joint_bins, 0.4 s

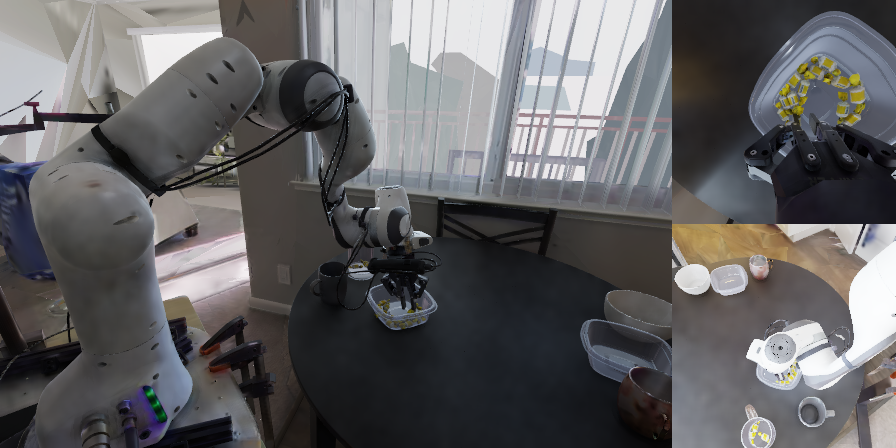R joints 7 54 -2 -99 -25 156 1, 660 39 24, 11 -20 -97, -45 86 -23, 25. Camera 21 -518 611, 53 76 -38, 82 -57 1

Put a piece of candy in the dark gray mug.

130 128 126 127 130 130 126 72
